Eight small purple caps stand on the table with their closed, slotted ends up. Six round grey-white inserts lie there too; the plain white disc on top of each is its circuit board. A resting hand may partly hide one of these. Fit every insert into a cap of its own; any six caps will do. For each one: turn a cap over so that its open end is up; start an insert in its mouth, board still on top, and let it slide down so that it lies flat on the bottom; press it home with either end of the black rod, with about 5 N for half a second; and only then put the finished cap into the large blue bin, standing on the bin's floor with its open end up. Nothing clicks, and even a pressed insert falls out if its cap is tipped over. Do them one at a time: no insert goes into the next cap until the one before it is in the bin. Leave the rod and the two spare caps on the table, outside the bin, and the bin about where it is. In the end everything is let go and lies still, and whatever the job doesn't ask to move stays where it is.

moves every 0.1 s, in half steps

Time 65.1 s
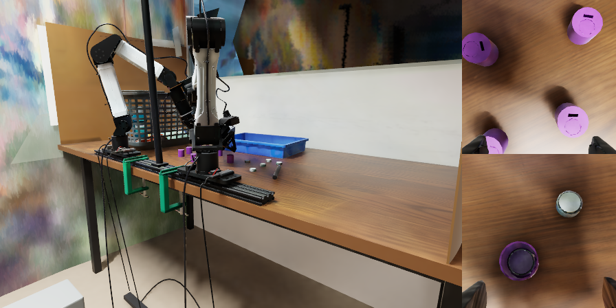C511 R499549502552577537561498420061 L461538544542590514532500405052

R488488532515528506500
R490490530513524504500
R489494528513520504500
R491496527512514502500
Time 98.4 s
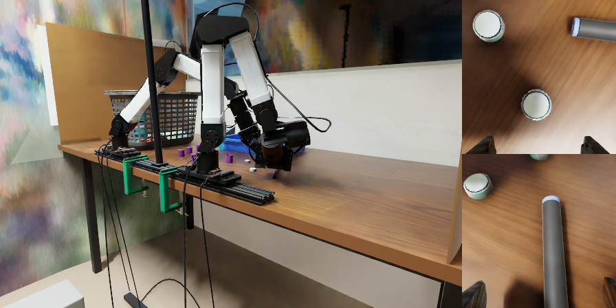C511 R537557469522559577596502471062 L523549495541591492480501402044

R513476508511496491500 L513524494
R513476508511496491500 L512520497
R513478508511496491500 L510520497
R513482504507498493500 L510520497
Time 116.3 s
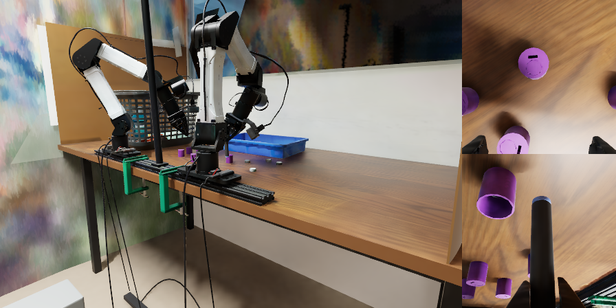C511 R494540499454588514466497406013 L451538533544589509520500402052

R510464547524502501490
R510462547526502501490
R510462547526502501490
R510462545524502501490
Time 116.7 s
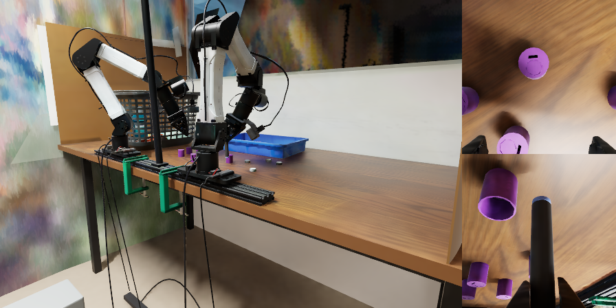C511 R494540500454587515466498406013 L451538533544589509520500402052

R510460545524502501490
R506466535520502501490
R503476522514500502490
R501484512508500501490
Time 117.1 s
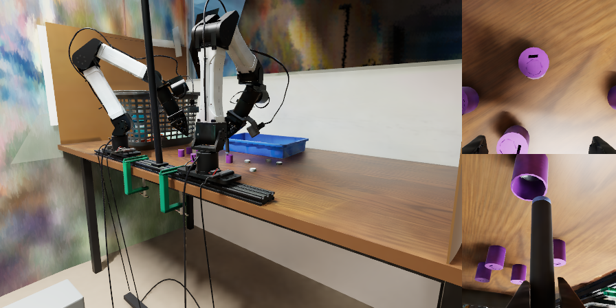C511 R494537504453585521465504406013 L451538533544589509520500402052

R501488508506500499490
R502492504
R502496500
hold
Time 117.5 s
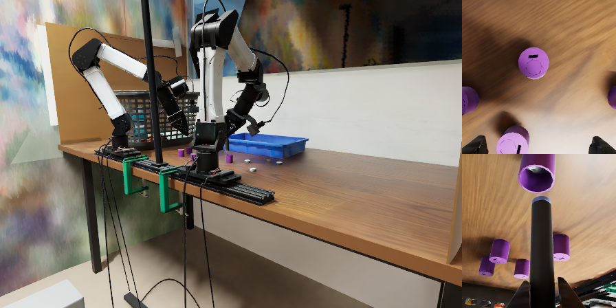C511 R494535505453585523465506406013 L451538533544589509520500402052

hold
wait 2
R506506501
R512510500498502498490
R514512500498504500490
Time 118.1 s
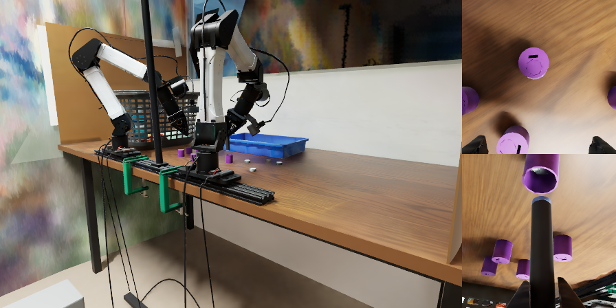C511 R495535505453585524465507407013 L451538533544589509520500402052

R512512500
R506518499
R504524500492500503490
R502526498490500503490
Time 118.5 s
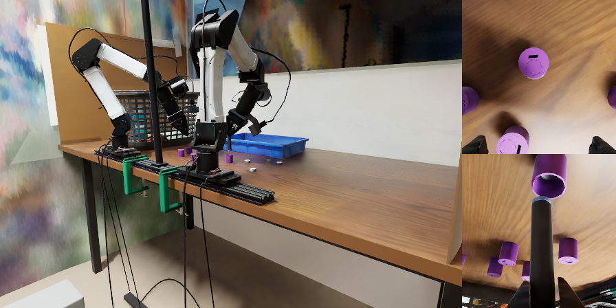C511 R496536506454585526464508407013 L451538533544589509520500402052

R500526496491500505490
R501520496492500503490
R501518496492500503490
R500518496492500503490
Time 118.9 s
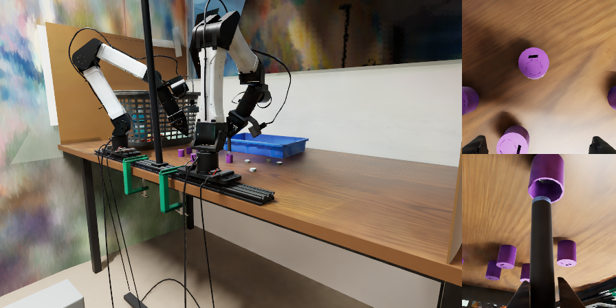C511 R496537506453585525464507407013 L451538533544589509520500402052

R501516496494500503490
R501516496494500503490
R502514498
R500508498
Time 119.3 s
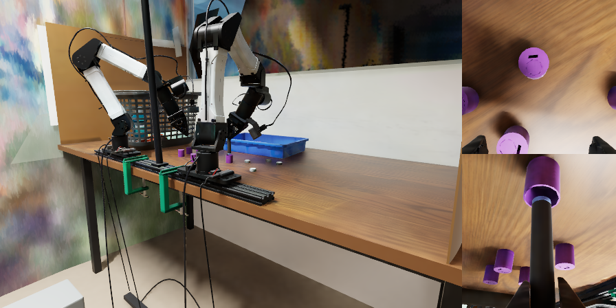C511 R496538506452585523464505407013 L451538533544589509520500402052

R500504498
hold
hold
R500506500
R500510502498500500490
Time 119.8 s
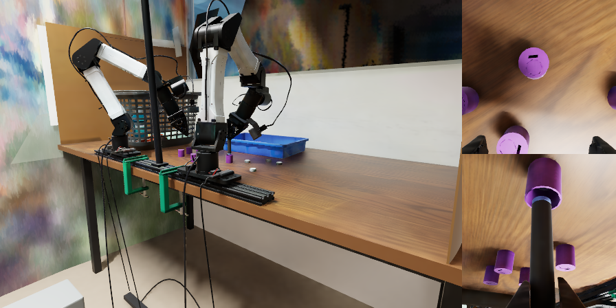C511 R496539506452585523464505407013 L451538533544589509520500402052

R500514500
R500516498494500503490
R500518498494500503490
R500520498494500503490
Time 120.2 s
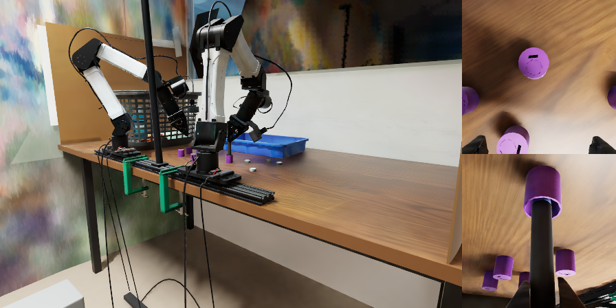C511 R496541506451585521464502407013 L451538533544589509520500402052

R500522500494500503490
R500522500494500503490
R500522498492500503490
R501520496492500503490
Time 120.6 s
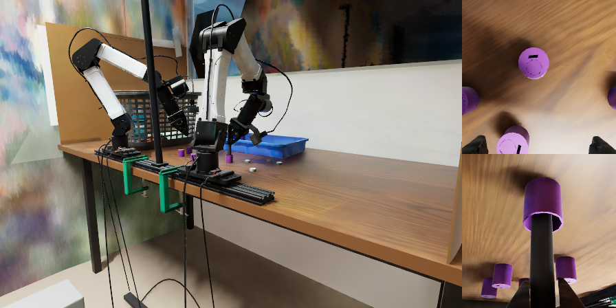C511 R497544507450584519463500407013 L451538533544589509520500402052

R501518496494500503490
R501524494492502503490
R501530494490500501490
R501532492490500501490
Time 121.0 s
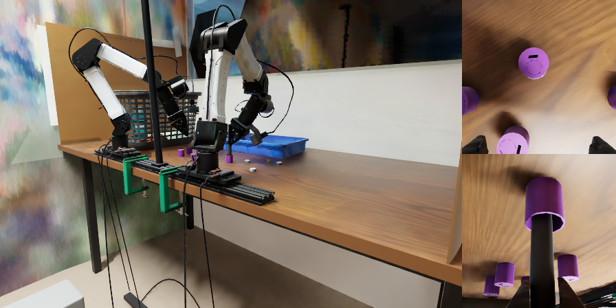C511 R497544507448583520462499407013 L451538533544589509520500402052

R501532492490500501490
R503534492490500499490
R501534490490498499490
R501534490490498497490
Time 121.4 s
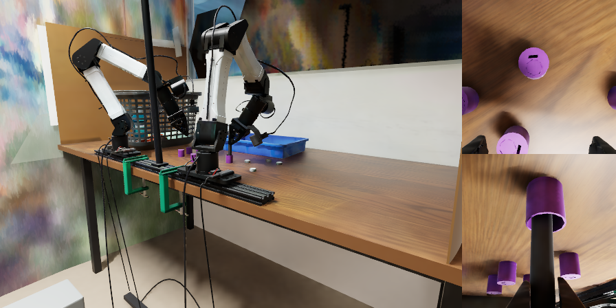C511 R497544507447582521461498408013 L451538533544589509520500402052

R501534490490498497490
R501534490490498497490
R501534490490498497490
R501534490490498497490
R501534490490498497490
R501534490490498497490
R501534490490498497490
R501534490490498497490
R501534490490498497490
R501534490490498497490
R501534490490498497490
R497518490493496495490
R491504491497494492490
R491492489499494490490
R491482489501494490490
R490468487505496489490
R489458489509496489490
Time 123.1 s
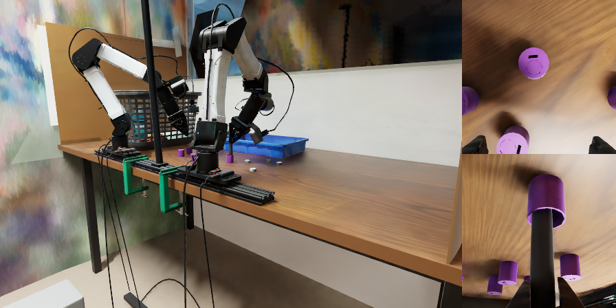C511 R498543507450584521462501408013 L451538533544589509520500402052

R486452486511496491490
R484450482509496491490
R490450481507492489490
R498448482504490485490
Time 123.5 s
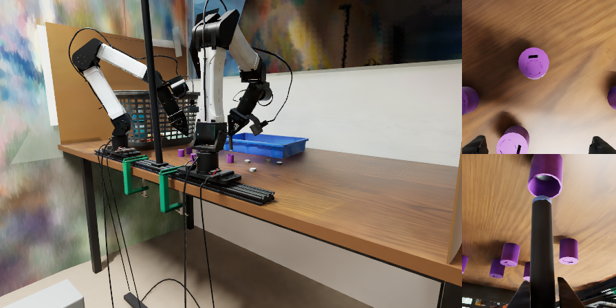C511 R497534505455585525463508407013 L451538533544589509520500402052

R524462483507482475490
R544474480512476464490
R555490473513472460490
R563500468513472456490
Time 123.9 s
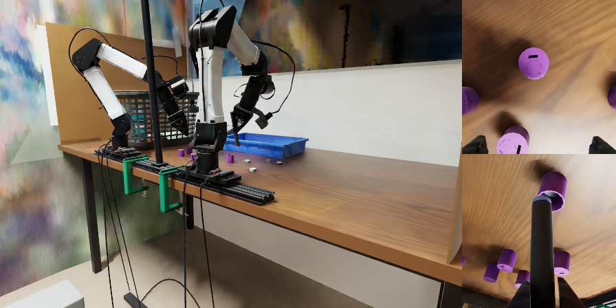C511 R504532503465590526475518405013 L451538533544589509520500402052

R562506466510470454490
R558514463508468455490
R555522457506468455490
R555522457506466455490
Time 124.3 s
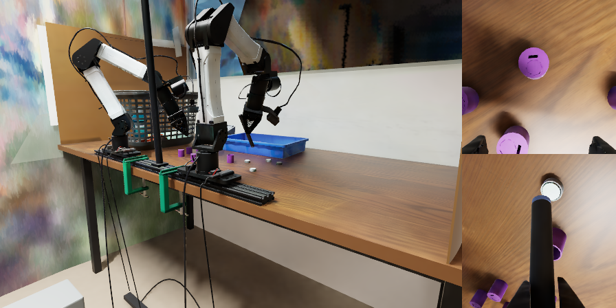C511 R515533500483594530493529405013 L451538533544589509520500402052

R555520457504466455490
R553520459504466453490
R553522457504466453490
R551522455504466455490
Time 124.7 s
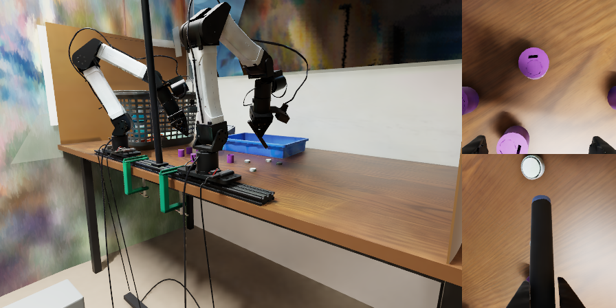C511 R527536497501593536515535408013 L451538533544589509520500402052

R549524458502466455490
R547524460502464455490
R544526462502464455490
R542528463502464455490
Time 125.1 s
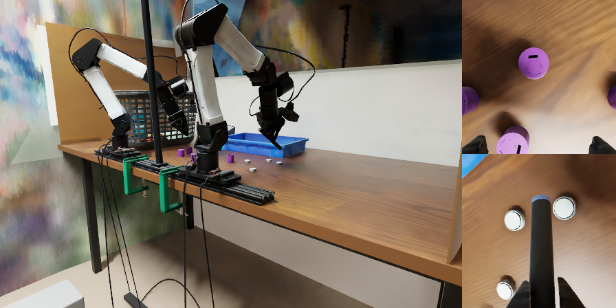C511 R538539493518589543537534414013 L451538533544589509520500402052

R538532465503464457490
R536534465503464459490
R529538470505464461490
R523542475505462463490
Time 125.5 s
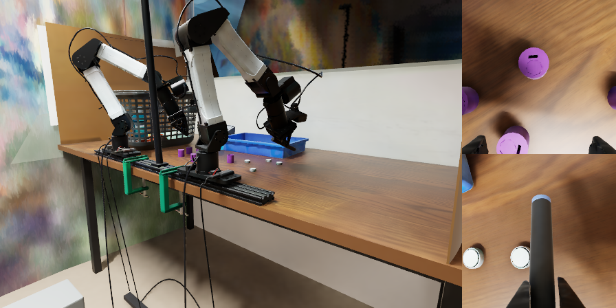C511 R550542488535579550556525421013 L451538533544589509520500402052

R512554480504462467490
R506562483504462469490
R493562489504462471490
R485558492504462471490
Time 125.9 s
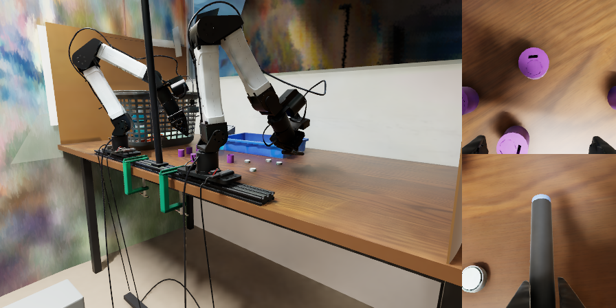C511 R557549485545567559572512431013 L451538533544589509520500402052

R476552499504462471490
R472548501507464473490
R466542502505468479490
R464538502504474487490
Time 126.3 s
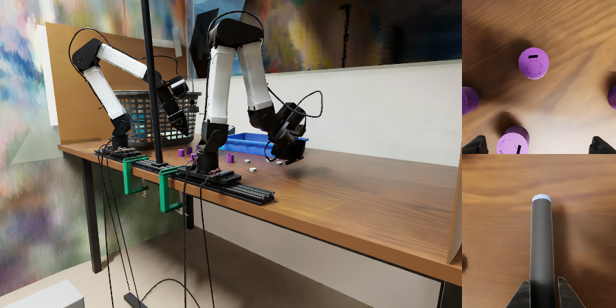C511 R558554485548557567581501441013 L451538533544589509520500402052

R466532502503480496490
R468528502502486502490
R470526502500490504490
R474524501501494506490
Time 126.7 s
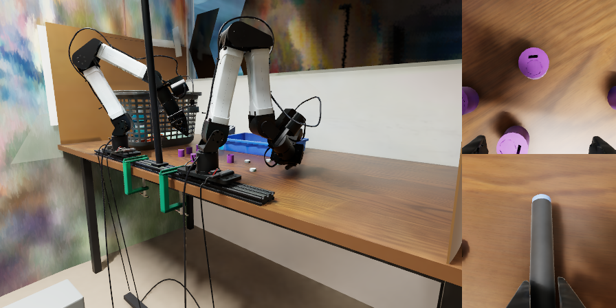C511 R557557486546554570585497447013 L451538533544589509520500402052

R474526501501496506490
R474526501501496506490
R474522501501496508490
R474516501501496508490
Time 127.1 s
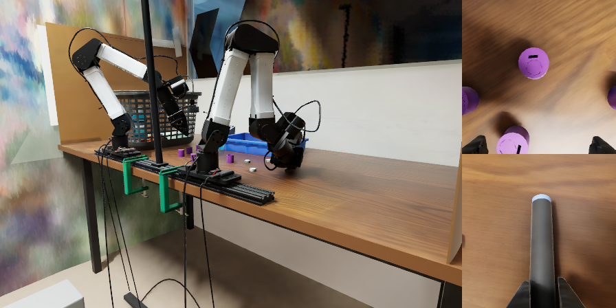C511 R557560486546555570585497447013 L451538533544589509520500402052

R476508501503496506490
R476508501503496506490
R476510501501496508490
R476510501501496508490
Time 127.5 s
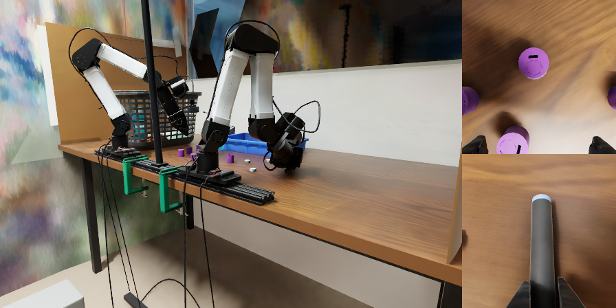C511 R557560486546554571585497448013 L451538533544589509520500402052

R480508500501498506490
R484506500
R486506500
R490506499
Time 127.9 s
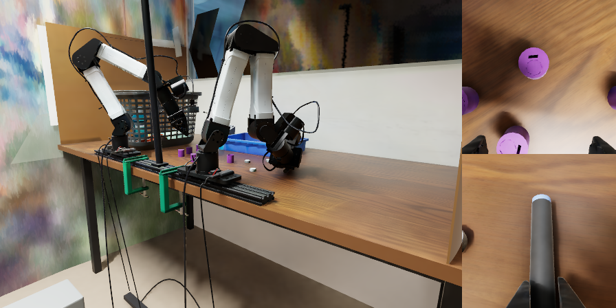C511 R556560486545554571586497448013 L451538533544589509520500402052

R490506499
R494504497
R496504497
R498504498
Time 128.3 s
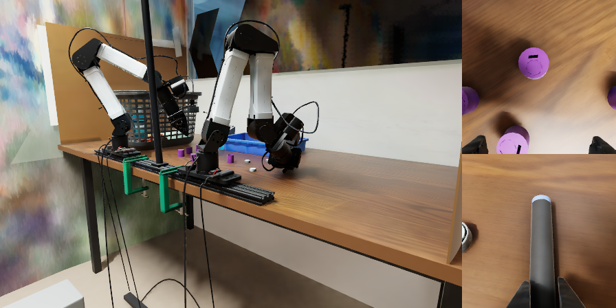C511 R555560486544554571586498449013 L451538533544589509520500402052

hold
R500502498500502502526
R500502498500500502526
R502500498500500500518
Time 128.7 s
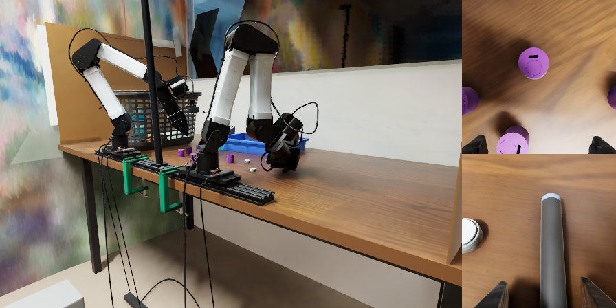C511 R553560486542554573587500450037 L451538533544589509520500402052

R510498499
R520468501499504492500
R529440504500504488500
R530406510502502486500
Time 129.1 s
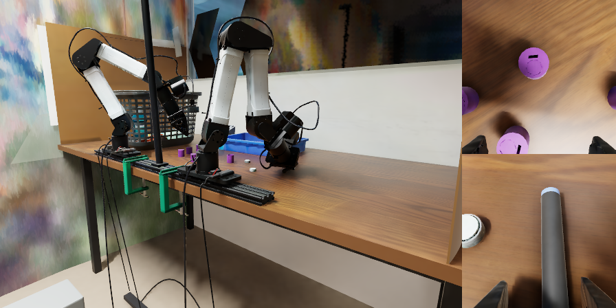C511 R552559485541558570585502448038 L451538533544589509520500402052

R531380518504500483500
R510380531506500481500
R487394540506500481500
R461428541505504489505
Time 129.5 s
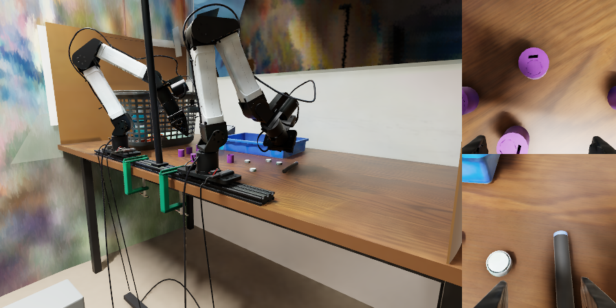C511 R549545488543556571586499448039 L451538533544589509520500402052

R448454535501510496505
R437478528500514502506
R436484524498518502500
R440488522499522504506
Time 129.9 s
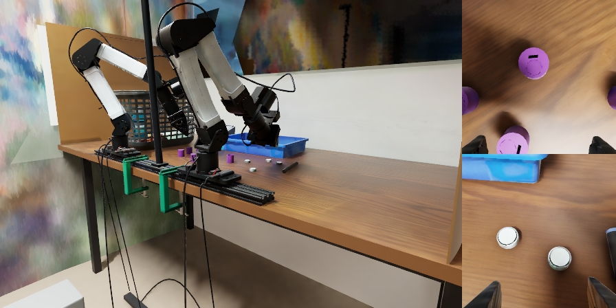C511 R535543494542559568585500447046 L451538533544589509520500402052

R442488521499526504505
R446490521499530504507
R446492519500534504506
R452490518500536504508
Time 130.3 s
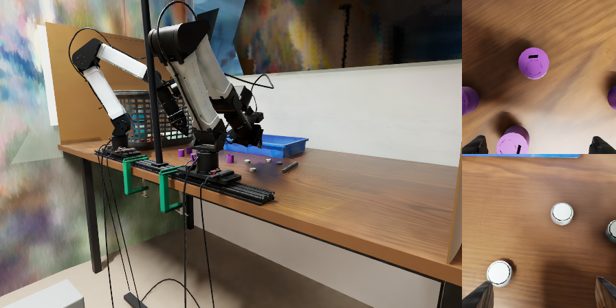C511 R522544498542565563583501444054 L451538533544589509520500402052

R454486518502538504506
R457476526506540501506
R459462539510540501500
R463456545514542500500
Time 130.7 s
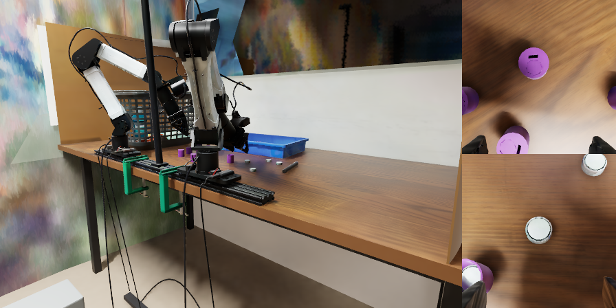C511 R508549498546574550575497434062 L451538533544589509520500402052

R465458545518540500500
R469462542518538502500
R471466542519536504500
R475468543519532506500
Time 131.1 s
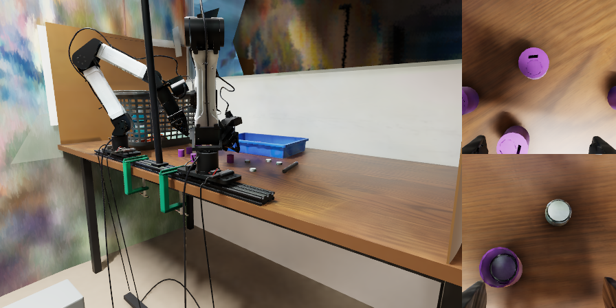C511 R502549500552575540565496424062 L451538533544589509520500402052

R477472541519528506500
R481476539517526506500
R480480537515522506500
R482482536515518504500
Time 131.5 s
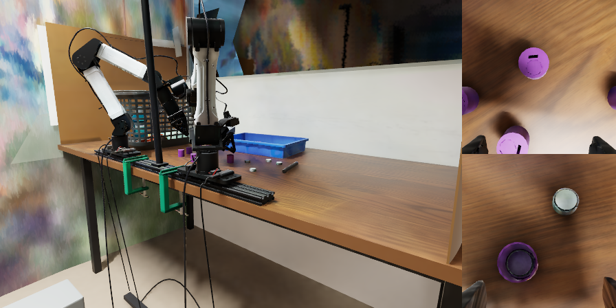C511 R499550502554577534555498417062 L451538533544589509520500402052

R484484534515516504500
R488486534512512502500
R488488534512510502500
R490490532512506500500
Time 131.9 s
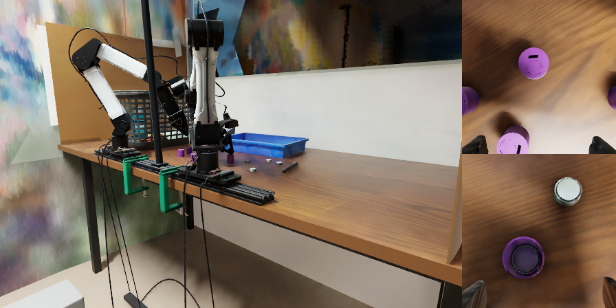C511 R498552502555578531550499413062 L451538533544589509520500402052

R492492529512504500500
R494486529512502499500
R494484529512500499500
R494482529512498499500
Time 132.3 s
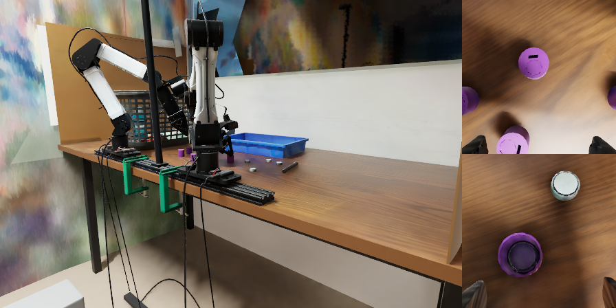C511 R497553502555578529548499412062 L451538533544589509520500402052

R494480529512498499500
R494482529510498499500
R494482529510498499500
R495482527510498499500
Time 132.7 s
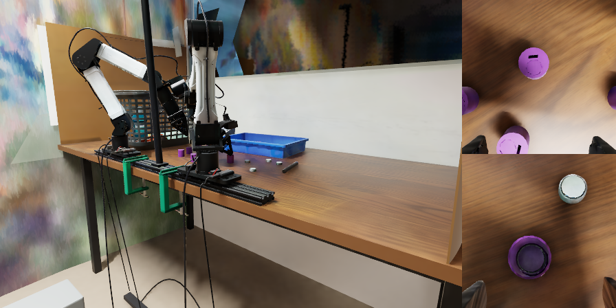C511 R497552503555578531548501413062 L451538533544589509520500402052

R496486519506498497500
R499492508
R499496504
hold
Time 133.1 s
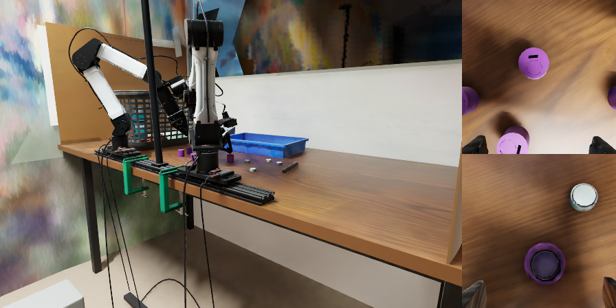C511 R497550506555576534549503413062 L451538533544589509520500402052

hold
hold
R509508505
R517514510
R521522507496500500500
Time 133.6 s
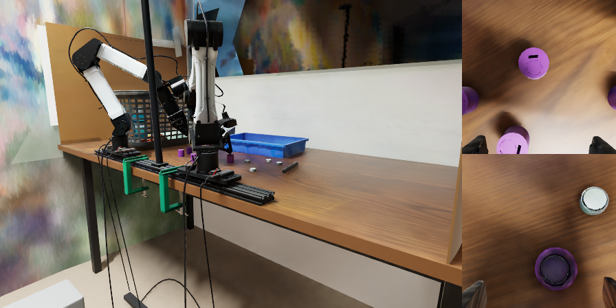C511 R496551507555575536550504413062 L451538533544589509520500402052

R522526499492500499500
R517528494488500500500
R513526492488500501500
R509524495490502501500
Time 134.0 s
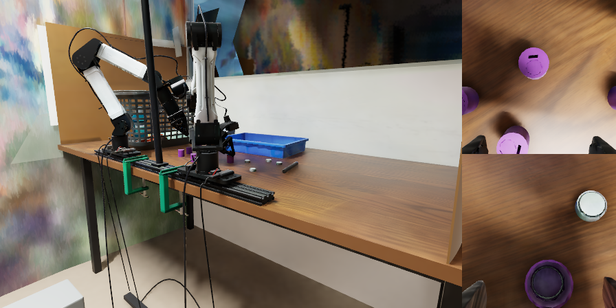C511 R499554508557576532550498414062 L451538533544589509520500402052

R506520499494502503500
R506518501
R506516499497502504500
R506514497
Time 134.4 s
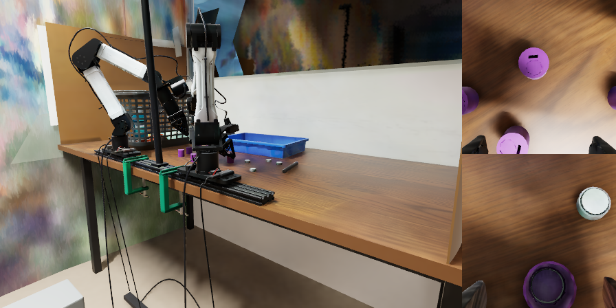C511 R500557508557576530550496414062 L451538533544589509520500402052

R504510498
R504508500
R502506500
R502508500
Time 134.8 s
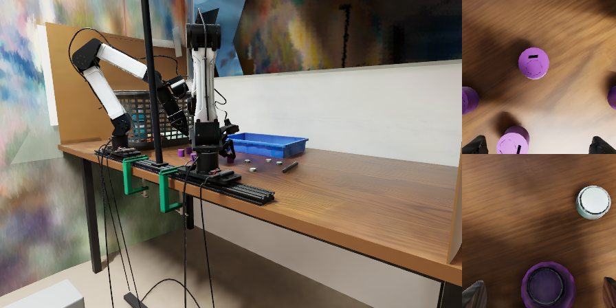C511 R500557508557576529550496414062 L451538533544589509520500402052

R502508500
R502506500
R500504498
R500504498500500500495
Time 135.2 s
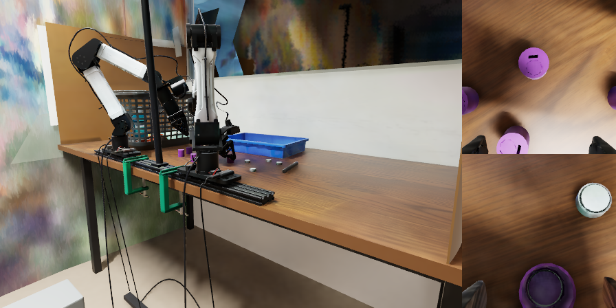C511 R500558508556578529549496413062 L451538533544589509520500402052

R500502500500500500495
R502502498500500500490
R501502496500500500490
R501502496500500500490
